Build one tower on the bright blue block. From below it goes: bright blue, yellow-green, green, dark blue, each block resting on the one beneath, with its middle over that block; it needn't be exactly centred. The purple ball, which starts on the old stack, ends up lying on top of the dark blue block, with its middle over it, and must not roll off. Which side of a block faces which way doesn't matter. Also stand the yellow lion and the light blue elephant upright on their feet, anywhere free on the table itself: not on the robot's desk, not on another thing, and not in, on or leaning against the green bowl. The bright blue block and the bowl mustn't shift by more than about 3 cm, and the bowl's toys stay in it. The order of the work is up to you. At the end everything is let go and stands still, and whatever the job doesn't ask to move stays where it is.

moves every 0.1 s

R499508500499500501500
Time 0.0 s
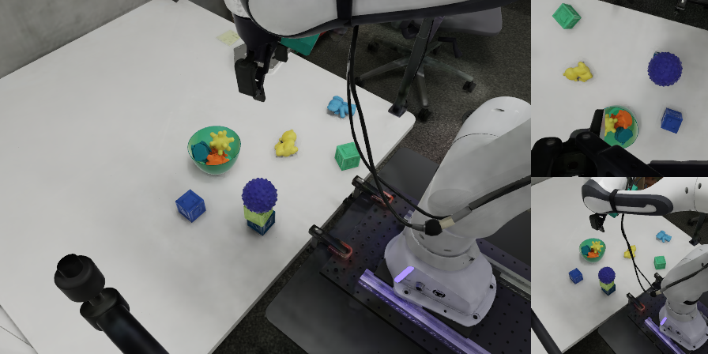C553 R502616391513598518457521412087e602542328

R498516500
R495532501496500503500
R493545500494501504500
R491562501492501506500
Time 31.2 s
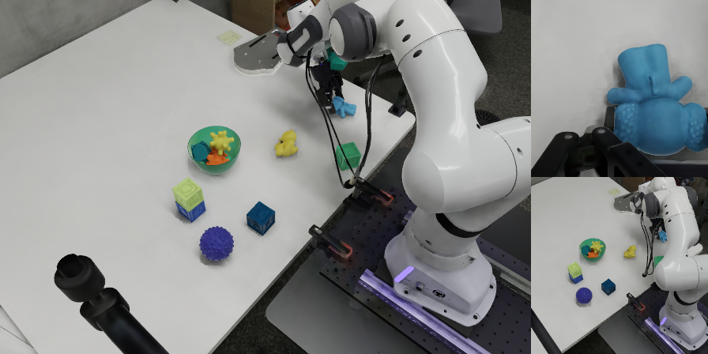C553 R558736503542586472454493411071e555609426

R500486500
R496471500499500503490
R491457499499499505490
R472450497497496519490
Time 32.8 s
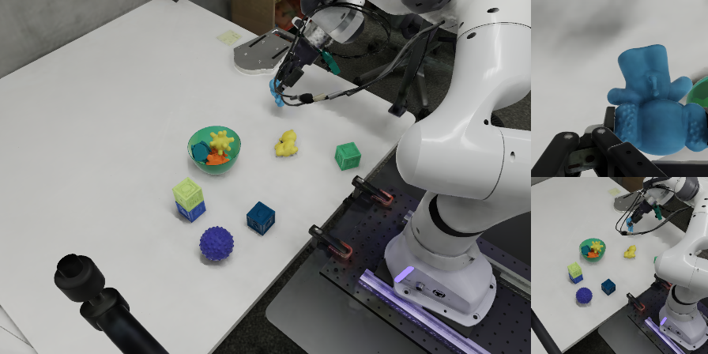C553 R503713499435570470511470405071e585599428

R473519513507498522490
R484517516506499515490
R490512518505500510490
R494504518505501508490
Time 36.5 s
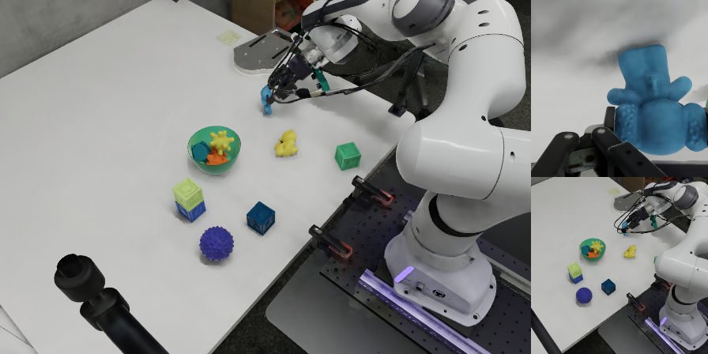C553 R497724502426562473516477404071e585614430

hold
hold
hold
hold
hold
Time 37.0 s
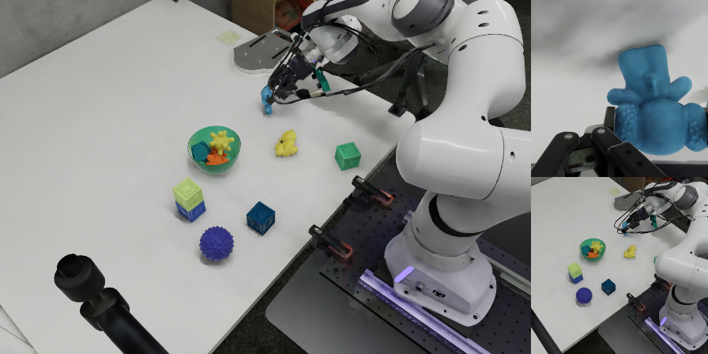C553 R498724503426562474516478404071e585615430

R500500500500500500517
R500500500500500500517
R500499500500500500517
R500499500500500500511
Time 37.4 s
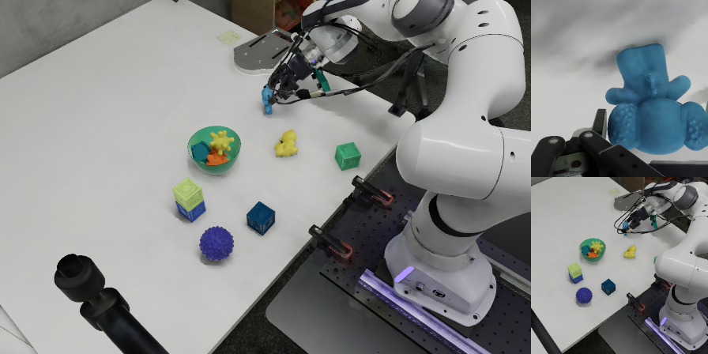C553 R498724503426562474516478404086e585615430

hold
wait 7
R504493501
R509487503
R516478505
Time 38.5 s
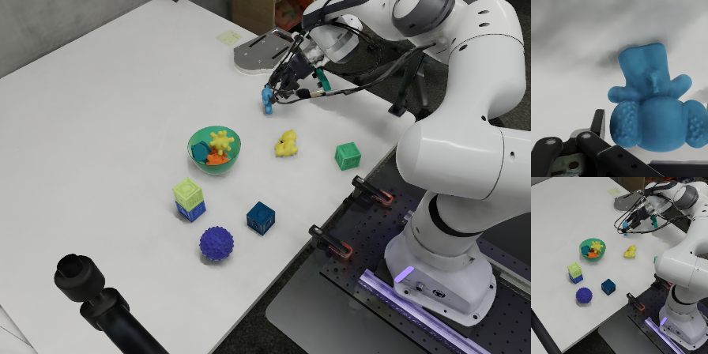C553 R499724504426562474515478404087e585614430

R521471505
R528461504498500500500
R533454501496499499500
R529462490487503491500
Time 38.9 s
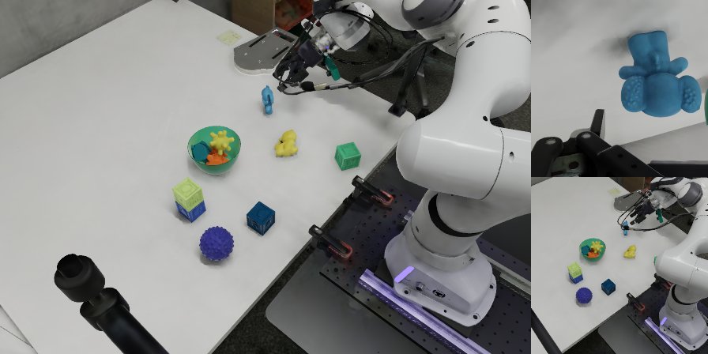C553 R506714509426562476514479403087e588609429

R524473479478507483500
R516488470472511475500
R510498466470513470500
R506504465470514467500
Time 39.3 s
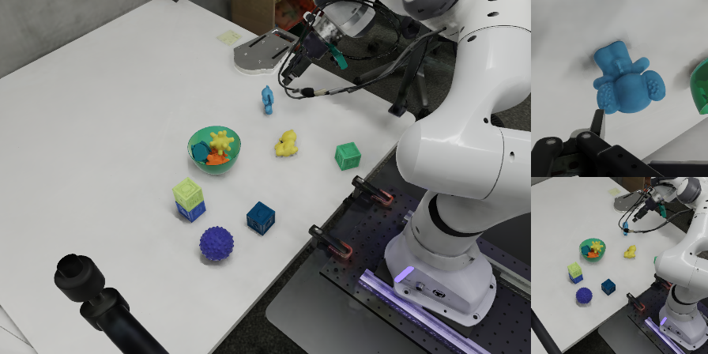C553 R510710504433567468500457410087e587603428

R506505466471515466500
R507505467472516465500
R509504470473517465500
R509504472475518464500
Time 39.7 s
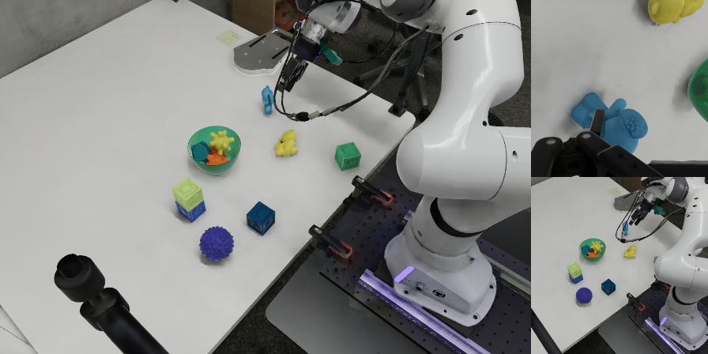C553 R511714494453576455465437430087e576599428

R509504474476519463500
R508505474478519462500
R507505474479519461500
R505507474481519461500
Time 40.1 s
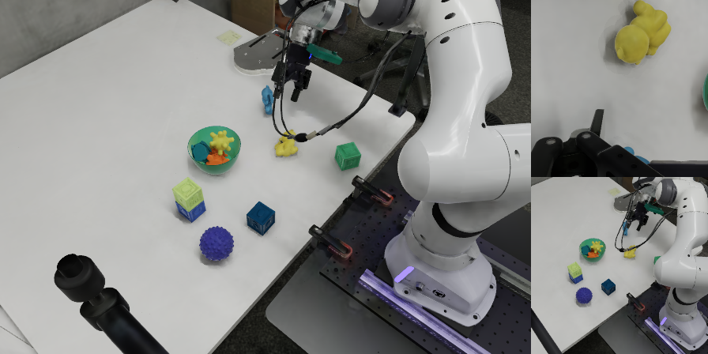C553 R512715486473578444432443454087e566600427

R504509475482520460500
R503512477484519461500
R503513479486518462500
R503513482489515466500
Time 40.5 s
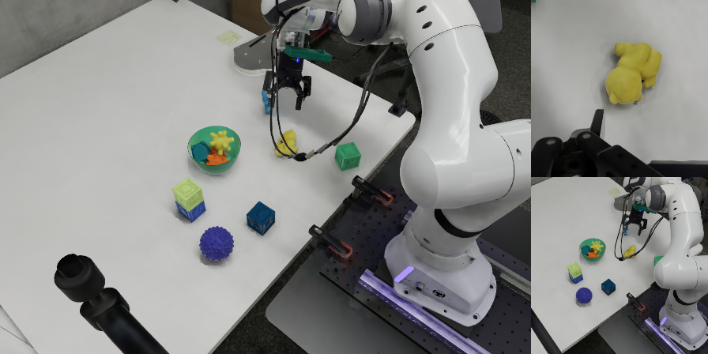C553 R513717478491576435408468476087e558605426

R502511485491514469500
R502509488492511474500
R502507490494510477500
R502506494495507482500
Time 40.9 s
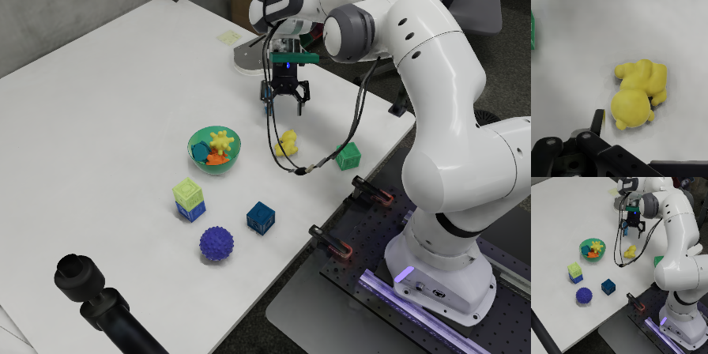C553 R513720473502572430401490487087e552612425

R502505495496506486500
R502503498498504491500
R502502499498502494500
R502500499499501496500
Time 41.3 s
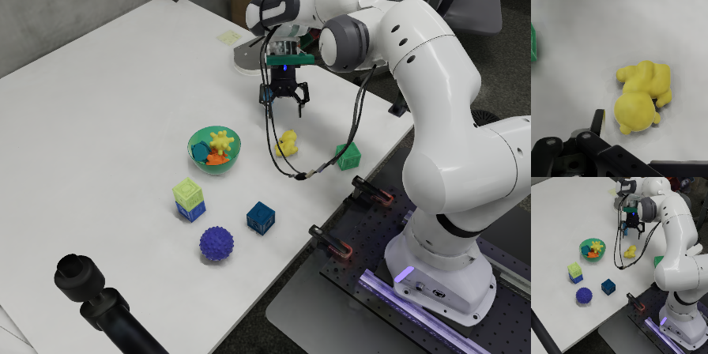C553 R513721473505570429400497491087e551616425

R502499499499501496500
R501499498499501497500
R501499498499501497500
R500499498
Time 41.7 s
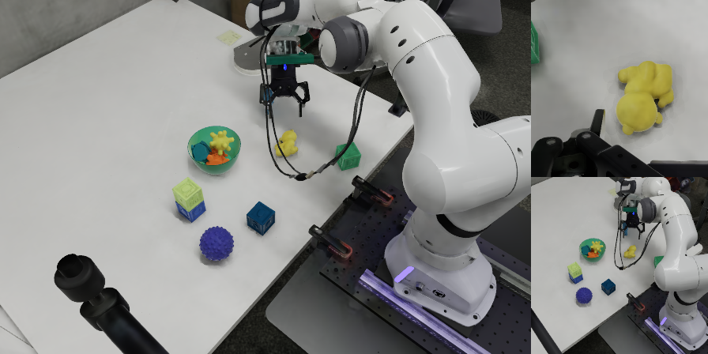C553 R514721473506570429400499491087e551617425

hold
hold
hold
hold
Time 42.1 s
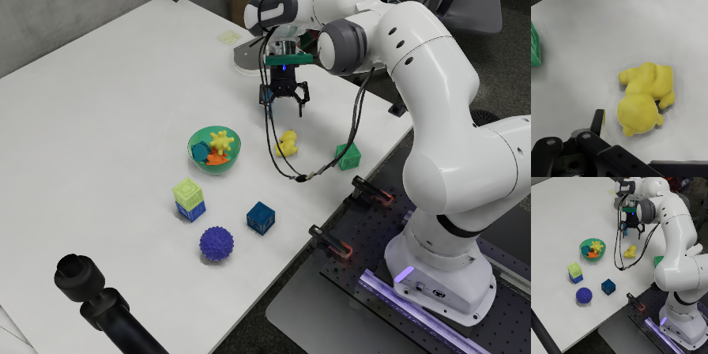C553 R514721472507570429400501491087e550618424

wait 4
R499503495
R500507491
R501517482
R502525475
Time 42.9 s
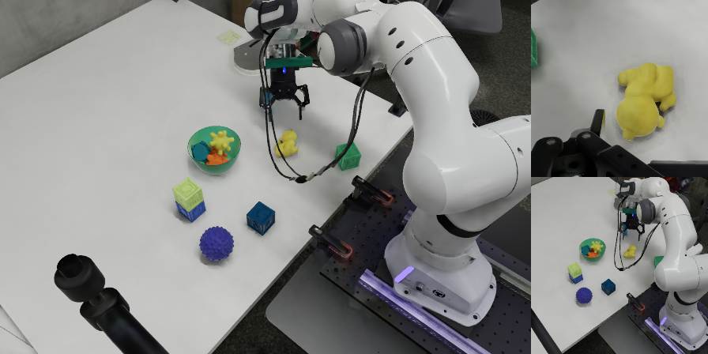C553 R514722471506569428400501492087e550618424

R502528469
R503526465
R503520467
R504514469
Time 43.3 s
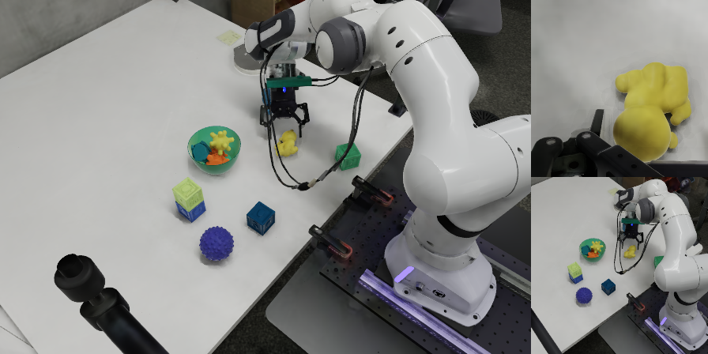C553 R514734463506569428400502493087e549616424

R503508475
R503504479501498502500
R502499485501498502500
R501496489501497503500
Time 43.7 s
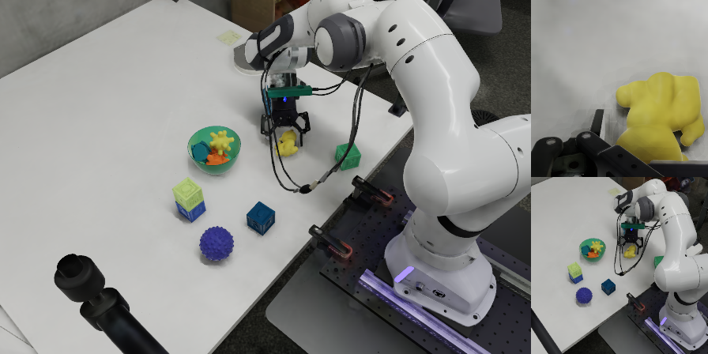C553 R515738458507569427400503493087e549614424

R501494493501498503500
R500493494501498503500
R500494495501498503500
R500495495501498503500
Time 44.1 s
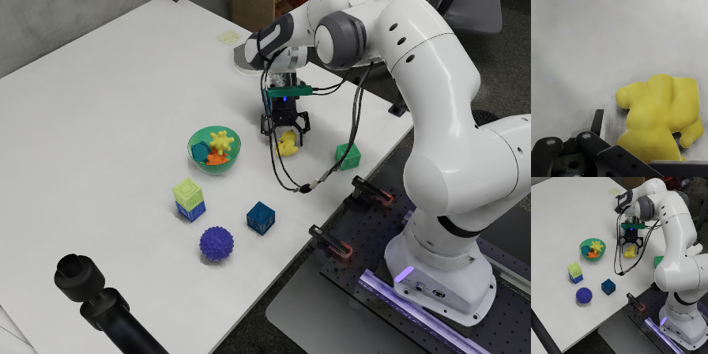C553 R515737458507569428400502493087e548613424

R501495493500498502500
R502498491
R502501490
R502504491
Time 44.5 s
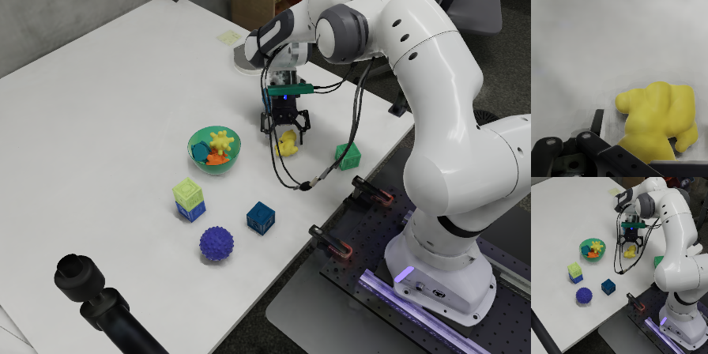C553 R514735458506570429400500491087e549610423

R502504495
R501503498
hold
R500500503
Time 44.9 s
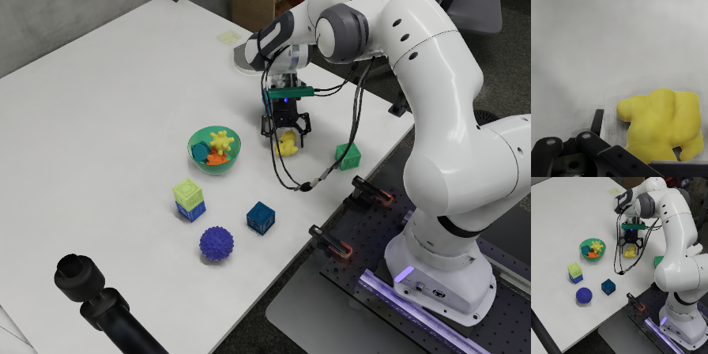C553 R515736456507569428400500491087e548609423

R499500503
R499500503
R499500503
R500500502
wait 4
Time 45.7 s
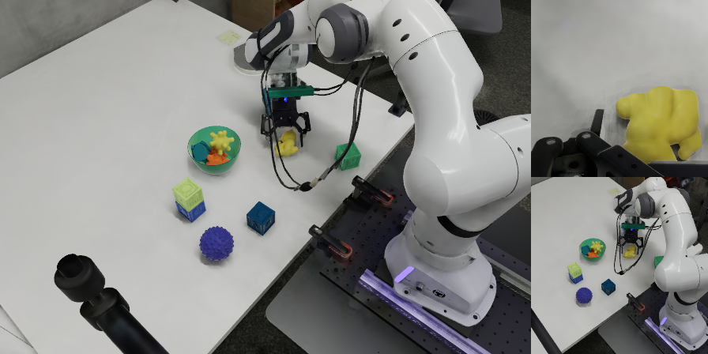C553 R515736456507569428400500491087e548609423

R500501500500500500460
R500501500500500500460
R500501500500500500460
R500501500500500500460
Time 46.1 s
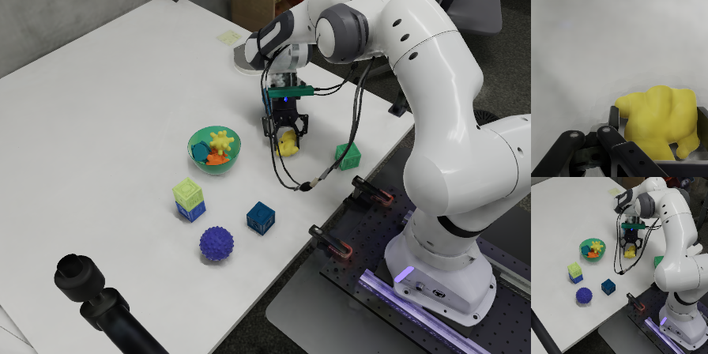C553 R515736456506569428400500491063e548609423

R501501500500500500460
R501501499500500500460
R501501499500500500460
R501501499500500500460
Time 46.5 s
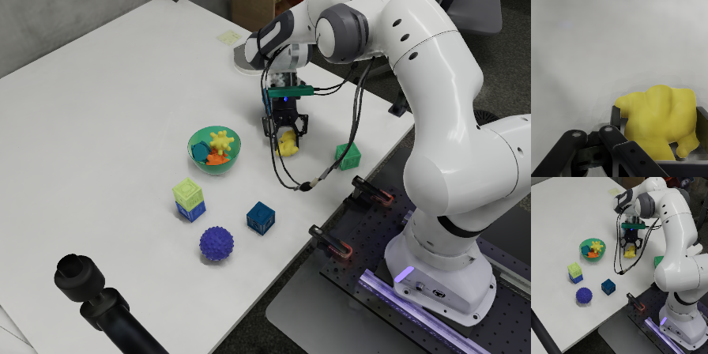C553 R515736457506569428400500491062e548609423

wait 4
R501494499
R501486499
R503472503502501499490
R504458506505501498490
R513453521516504493490
R522453534527507488490
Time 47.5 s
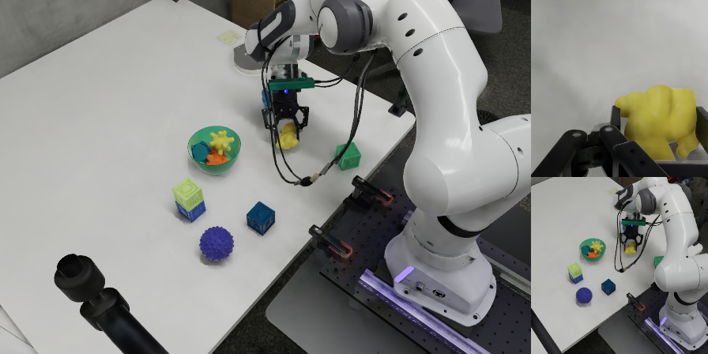C553 R515730462506575434400502493062e549601422

R531459542535510484490
R534464541539511483490
R534471538540513484490
R534476536541513486490
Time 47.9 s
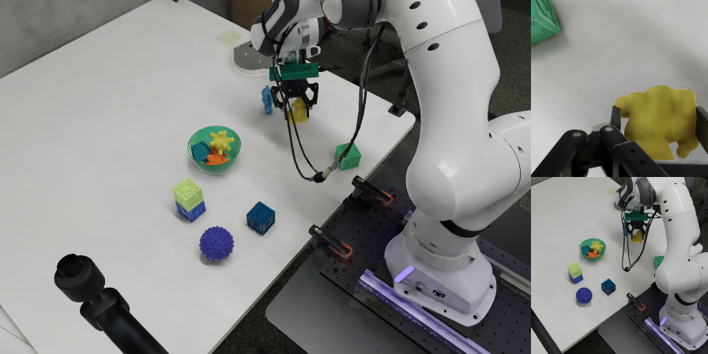C553 R524723479514594467402517508062e547584415

R533481535540514488490
R532483535540514490490
R531486536539514493490
R529488538539514494490
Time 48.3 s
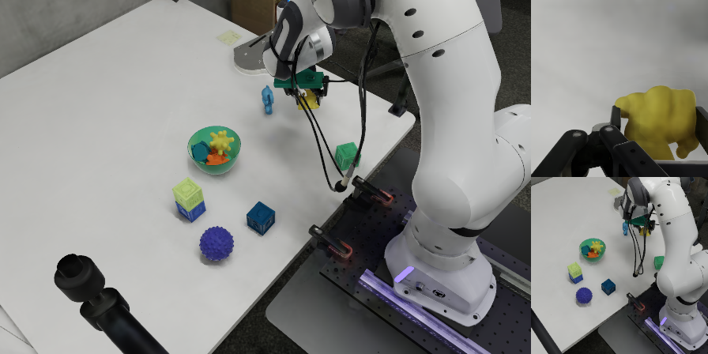C553 R534720493522597506406519528062e540577407

R528490539539514496490
R527493542540513498490
R525500544539512499490
R523505545538510499490
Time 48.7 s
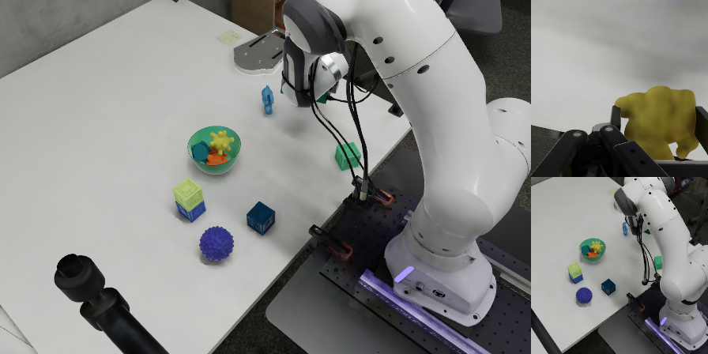C553 R543719504526588539411506546062e529583401

R519510542534508500490
R514512539530506500490
R507517532522504500490
R501519527516502500490
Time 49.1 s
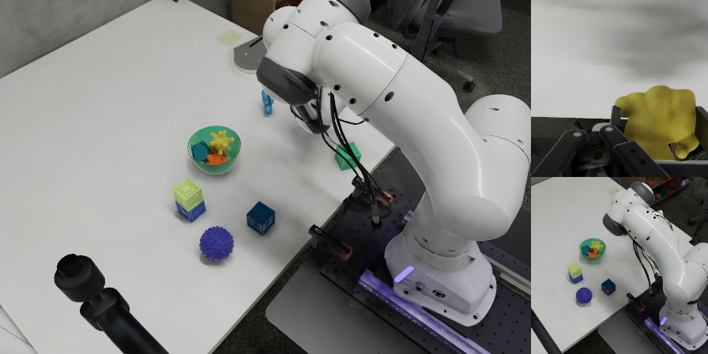C553 R549725511530576558415494552062e517602398

R496516522511501500490
R494511518507500501490
R494503516505500501490
R493497514504500501490
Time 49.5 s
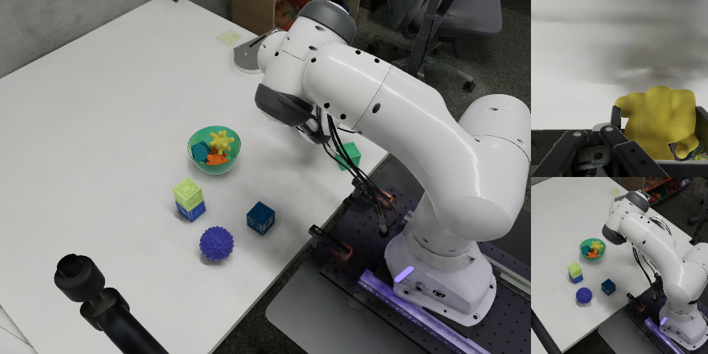C553 R549731513531573561415493552061e515611397

R494493513504501501490
R494492511504501501490
R495493510503501501490
R495494508503501501490
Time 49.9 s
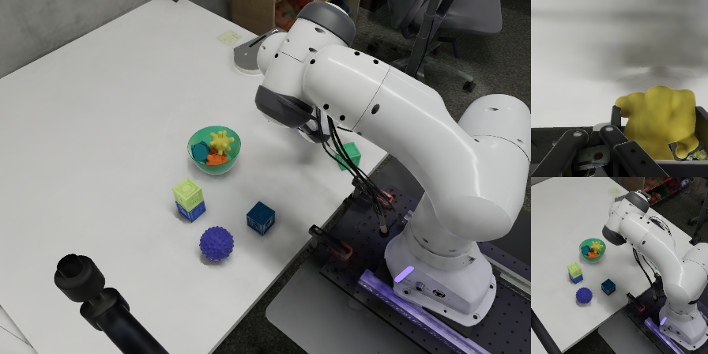C553 R549730515530572562415491552061e515612397

R495495507
R497497504
hold
hold
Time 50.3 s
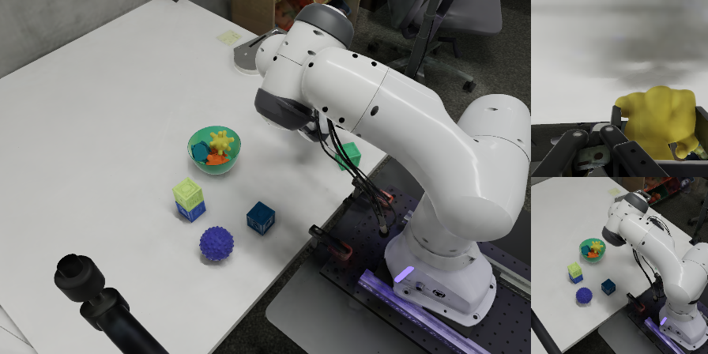C553 R548729516530571564415490552061e515613397

hold
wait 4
R500506499499499499490
R499512499
R499515499
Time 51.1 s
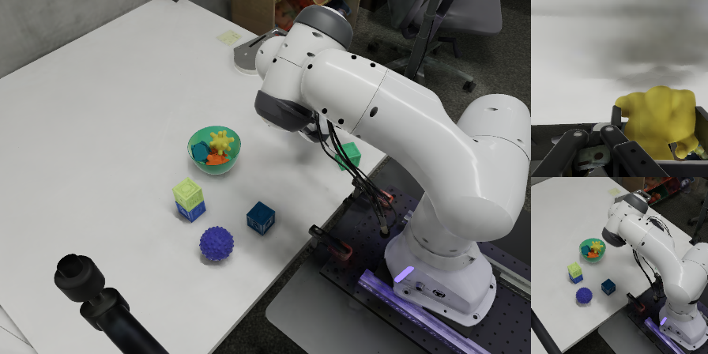C553 R548730516531571564415491552061e515614397

R499517500
R498514500
R498510500
R498506499
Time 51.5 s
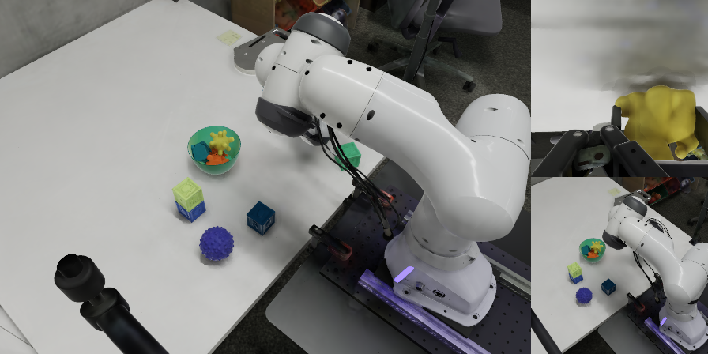C553 R548733516531570564414492551061e515617397

R498504499
R498503499
R498503499
R499503499
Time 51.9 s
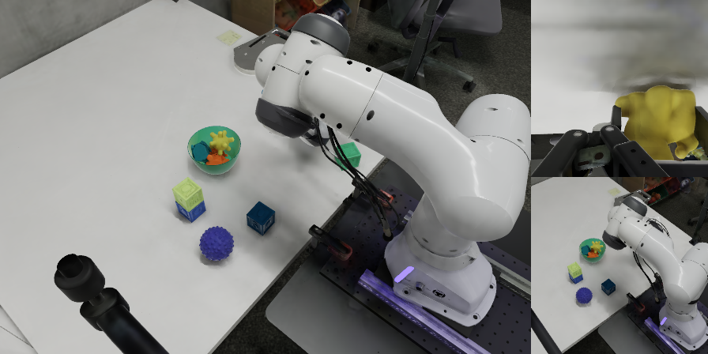C553 R548733516531571564414491551061e515617397

R500502499
hold
hold
hold
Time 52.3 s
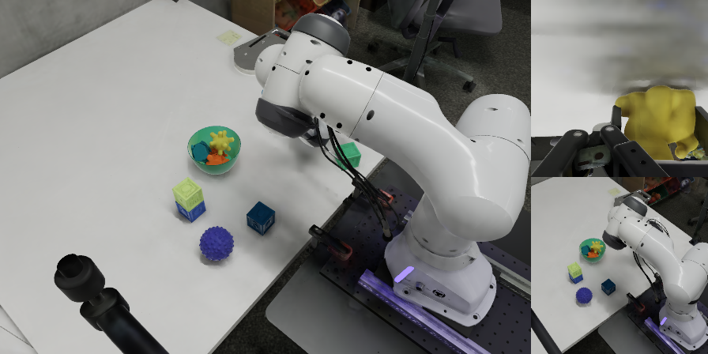C553 R548734516531571563415491551061e515617397

hold
hold
hold
hold
hold
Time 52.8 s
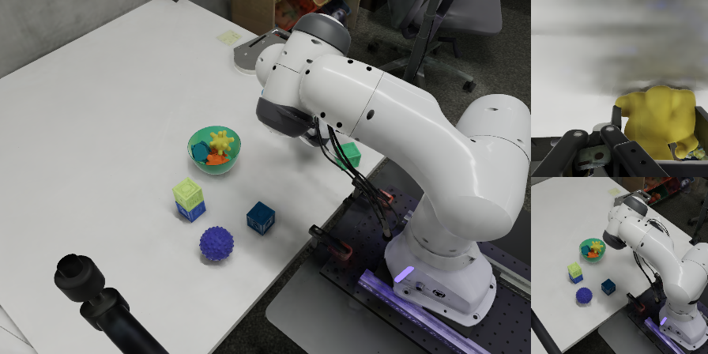C553 R548734516531571563415491551061e515617397

R499499500500499499527
R499499500500499499527
R500499500500499499527
R500499500500499499520
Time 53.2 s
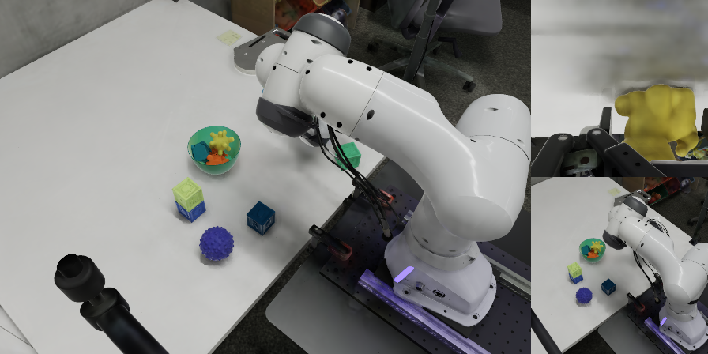C553 R548734516531571563415491551080e515617397

R500499499500499499511
hold
hold
hold
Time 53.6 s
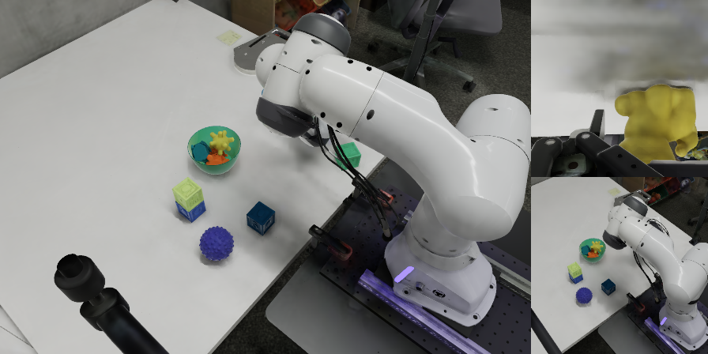C553 R548734516531571563414491551087e515617397

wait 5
R499492496
R498486492
R495476486
R493468481
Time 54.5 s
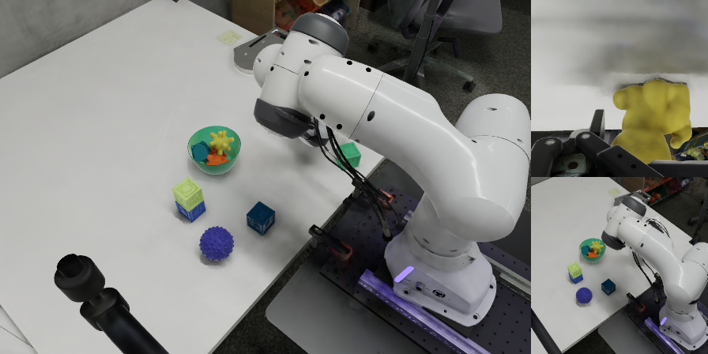C553 R547732515530570564414492550087e514616396

R490456472
R489448465499502502500
R496450447493507509500
R505456431488512516500
